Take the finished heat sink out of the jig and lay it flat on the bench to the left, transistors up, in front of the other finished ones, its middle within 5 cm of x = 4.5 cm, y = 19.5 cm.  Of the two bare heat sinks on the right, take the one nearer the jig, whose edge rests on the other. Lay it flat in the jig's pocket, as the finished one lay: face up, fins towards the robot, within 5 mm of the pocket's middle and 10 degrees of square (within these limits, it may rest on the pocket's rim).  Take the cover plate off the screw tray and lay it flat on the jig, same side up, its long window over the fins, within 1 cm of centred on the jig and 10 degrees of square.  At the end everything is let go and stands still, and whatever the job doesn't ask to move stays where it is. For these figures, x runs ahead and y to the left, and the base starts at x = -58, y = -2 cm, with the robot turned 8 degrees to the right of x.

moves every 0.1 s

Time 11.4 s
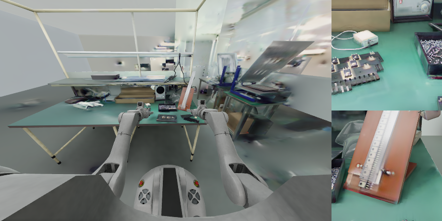C530 R568610441501541591600501499119e556593284 L455616440502545589600499499118e441594284 E500530

R502502486496496497460 L506501492500502500460 E499498
R503504472492491495460 L511503484499504500460
R505506465490489494474 L515507477499505500460
R507507463490489493500 L516508475499505501462
R506505473493492494500 L512508481498504501471
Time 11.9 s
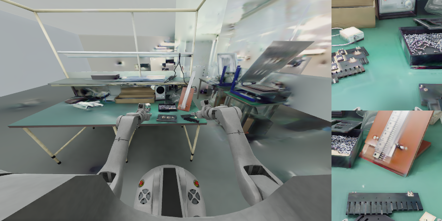C530 R570612428492553585599493514074e569595282 L461617432507545589600500492039e440596278 E500530

R506505473493492494500 L513507478498505500493
R503506467491490494500 L518507473499507500500
R506505474493492495500 L515508477499505500500
R506504474493492495500 L514509476498505501500
R504505467491490494500 L519508472498506501500
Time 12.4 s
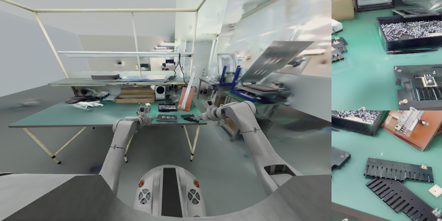C530 R570614414482563575594489531074e586591281 L469619421515547587599500483035e437599270 E500530

R509505473492493493500e567469498 L515507477499505500500
R515504469491492491500e569461499 L515508476499505500500
R519503463490490490500e565455497 L519507472499506500500
R521499475493493492500e544465497 L516507477498505500500
R517498478494493493500 L515508476498506501500
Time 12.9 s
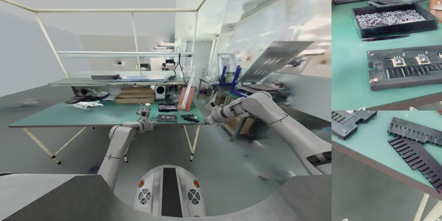C530 R573617399479576562587486547074e612576280 L477622409523548585597500474035e434600262 E500530

R508501470492490493500 L519507472499507501500
R507500476494492494500 L514507477499505500500
R508499476494492494500 L515507476498505500500
R506502468491490494500e526460496 L519507471498506500500
R507499477494493495500e522464497 L516507476499505500500
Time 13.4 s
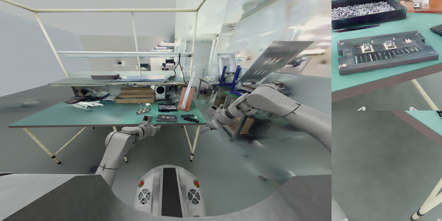C530 R574620383478586546576486563074e624562278 L485624397530550581594500465035e431601255 E500530

R512492483496493494500 L515507476499505501500
R507499472493490494500 L519506472499507501500
R507495480495492495500 L515506477499506500500
R507495480495492495500 L515507476498505500500
R505499472493490494500 L520505472499506500500
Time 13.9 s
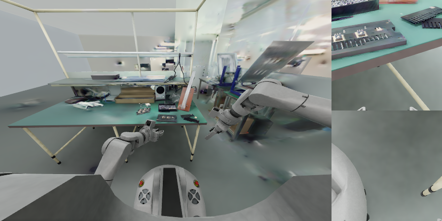C530 R577622369480593531564489576074e629550278 L493626385538551577590501456035e428600248 E500530

R504497479495493495500 L516506477499505500500
R505496479494492495500 L515506477499506501500
R506501470492490494500 L519505472499507501500
R504494481495492496500 L515504477499505500500
R503496481495492496500 L515505478499505500500
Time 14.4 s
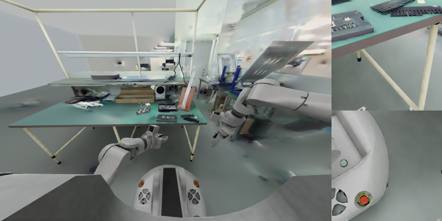C530 R580623355486598515551494586074e631545278 L501629374544553572585501448035e425599242 E500530

R503499477494492496500 L517505476499506500500
R502498479495492496500 L516505477499505500500
R501497490498495498500 L509503486499503500500
R500497492498496498500 L507502489500503500500
R502500488496496497500 L508502488500503500500
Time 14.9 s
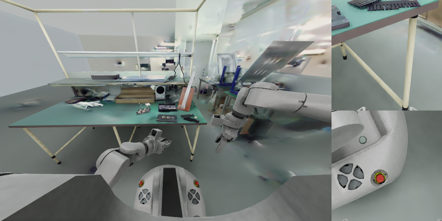C530 R581624346490599506542499591074e631542277 L506631366549554569581500442035e423598239 E500530

R500499489497496498500 L509502488
R500498492498497499500e502490501 L507501490499502500500
R501499493498497499500e502489501 L504501493e495498500
R501492503501497499500 L504502494500502500500
R500495499500498499500 L504502494
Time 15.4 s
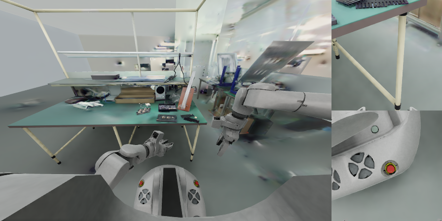C530 R582624342492600501537502593074e632540278 L509631362551554567580500440035e421597238 E500530

R500499495499498499500 L504501493500502500500
R501500494499498499500 L505501493
R500500495499498499500 L504500495
R500500498e500492502 L502500497
Re500492502
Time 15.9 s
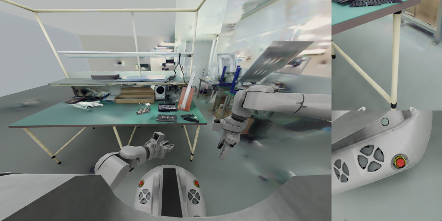C530 R582625338494600498535504594074e632539278 L510632360552554566579500438035e420597237 E500530

R499492509
R500497504
hold
hold
hold
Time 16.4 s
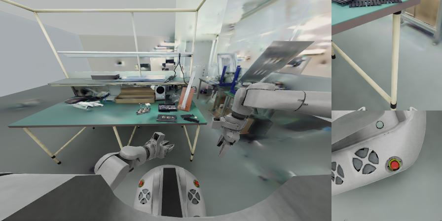C530 R582624340494600499535503594074e632537278 L510632360552554566579500438035e420597237 E500530

Re501486502
Re501473503
R500486516504500500500e500463506
R499483520505500500500e499458506
R498486518505500500500e498455506
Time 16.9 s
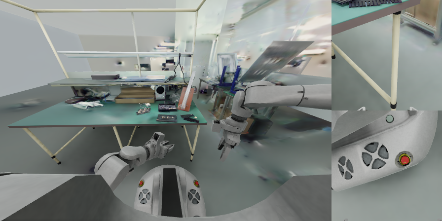C530 R582627336495600495534507594074e632527279 L510632360552554566579500438035e420596237 E500530

R499489516505501501500e497450505
R500491513504502501500e496444505
R503490515505502500500e497453503
R506489516505503500500e498462500
R507488516505504500500
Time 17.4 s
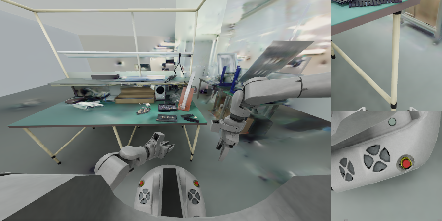C530 R581626337494600495532506595074e631516282 L510632360552554566579500438035e420596237 E500530

R506489515505504500500
R506494508503504500500
R506496506503504500500
R506496506503504500500
R506497505502504500500
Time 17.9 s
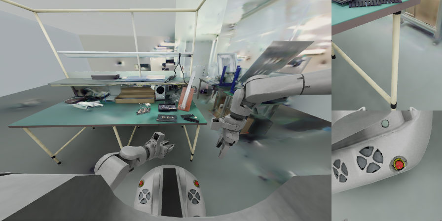C530 R581625339494600498533504594074e631514282 L510632360552554566579500438035e420596237 E500530

R504496505502504500500
R503497503
R503498501
R502500499
hold
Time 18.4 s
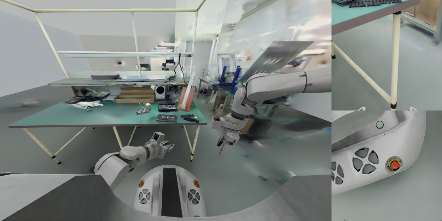C530 R582624340494600499535503594074e631513281 L510632360552554566579500438035e420596237 E500530

hold
hold
B504498504
B509497508
B514495511
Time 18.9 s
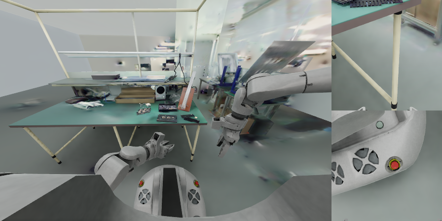C530 R582624341494600499535503594074e631513282 L510632360552554566579500439035e421596237 E500530

B517493513
B519492514
B520491514
B520491514
B520491514
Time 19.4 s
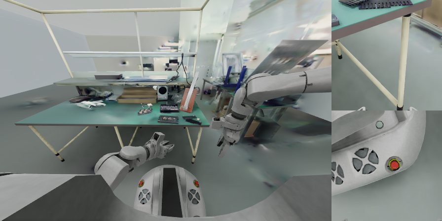C530 R579624342494600499535503594074e628512283 L508631361552554566579500438035e418596238 E500530

B520491514
B520491515
B520491515
B520491514
B520491514
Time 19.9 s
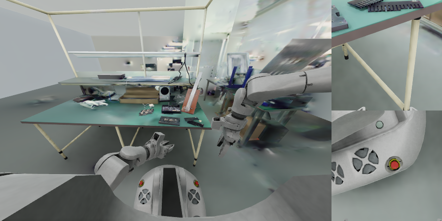C530 R577619343494600499535503594074e627508284 L506627362552554566579500439035e416592239 E500530

B520491514
B520491514
B520491515
B520491515
B520491514
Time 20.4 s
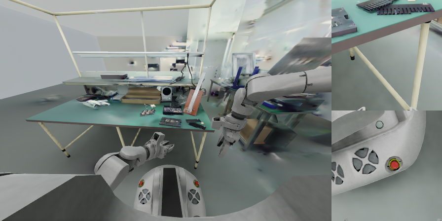C530 R580623340494600499535503594074e630512282 L509630359551554566579500439035e419595236 E500530

B520491514
B520491514
B520491514
B520491514
B520491514
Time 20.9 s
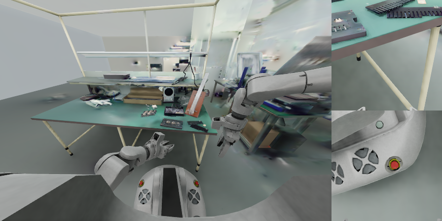C530 R583622342494600499535503594074e632510284 L511629361551554566579500439035e422594238 E500530

B520491515
B520491515
B520491514
B520491514
B520491514
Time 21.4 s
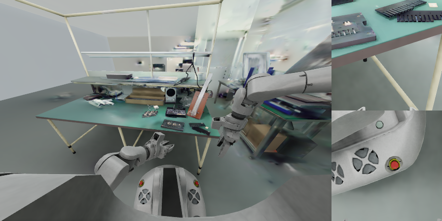C529 R579622341494600499535503594074e629511282 L508630361552554566579500439035e418595238 E500530

B520491514
B519491514
B519491514
B519491514
B520491514
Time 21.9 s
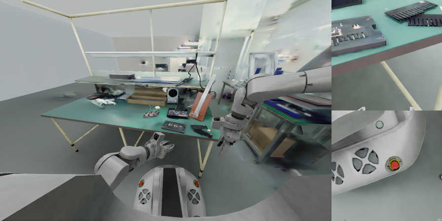C530 R577624341494600499535503593073e626513282 L505632361552554566579500438035e415597238 E500530

B520491514
B520491514
B520491515
B520491515
B519491515
